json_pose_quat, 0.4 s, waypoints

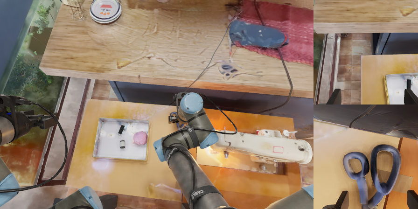R 492 -174 38, 8 3 -100, 23 -97 -1, 81. L 384 320 350, 54 -2 -84, -3 -100 0, 87. Camera 220 -114 985, 34 8 -94, 10 -99 -4
{"right": {"position": [0.492, -0.174, 0.038], "rotation": [0.008, -0.992, -0.115, -0.043], "gripper": 0.081}, "left": {"position": [0.384, 0.320, 0.350], "rotation": [0.006, 0.960, -0.015, 0.279], "gripper": 0.087}}

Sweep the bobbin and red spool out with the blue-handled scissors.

{"right": {"position": [0.491, -0.174, 0.014], "rotation": [0.008, -0.992, -0.117, -0.043], "gripper": 0.076}, "left": {"rotation": [0.006, 0.960, -0.016, 0.278], "gripper": 0.088}}
